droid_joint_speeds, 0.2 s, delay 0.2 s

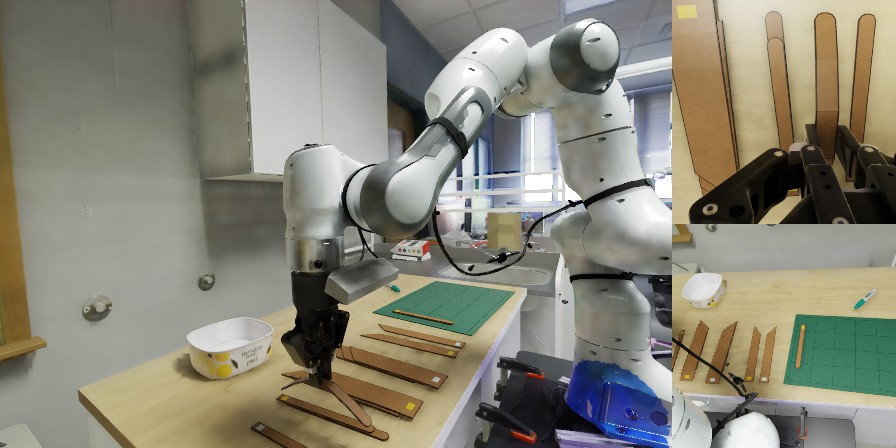R joints 36 11 13 -123 -6 133 54, 369 426 94, 1 -1 -100, 2 100 -1, 16. Camera 49 797 362, 60 -80 -7, -80 -60 -4

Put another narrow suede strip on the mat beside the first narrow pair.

[0.00, 0.01, 0.00, 0.00, -0.01, 0.01, 0.01, 1.00]
